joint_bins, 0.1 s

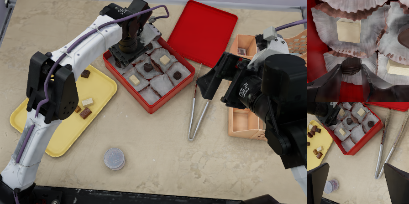R joints 18 57 60 -35 -5 28, 282 -177 263, 76 34 -56, 8 -90 -43, 87. L joints -29 147 135 -66 -8 18, 461 90 31, 22 3 -98, -69 -70 -17, 32. Camera -3 -43 808, 38 2 -92, 7 -100 1

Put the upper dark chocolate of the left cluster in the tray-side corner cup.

128 128 128 128 128 128 255 128 128 128 128 128 128 8
